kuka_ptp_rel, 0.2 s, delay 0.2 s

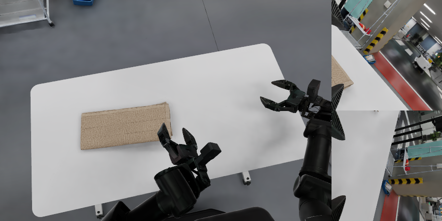R joints -29 -23 -29 -48 10 1 76, 579 -408 96, 71 62 -33, 63 -77 -10, 95. L joints -23 15 -57 -128 30 78 72, 464 15 202, 96 9 -26, -11 -74 -67, 95. Camera 156 96 1089, 37 -7 -92, -19 -98 0

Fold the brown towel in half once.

L: PTP_REL {A1 4.17, A2 -2.09, A3 5.42, A4 -5.52, A5 3.17, A6 1.94, A7 -0.06}
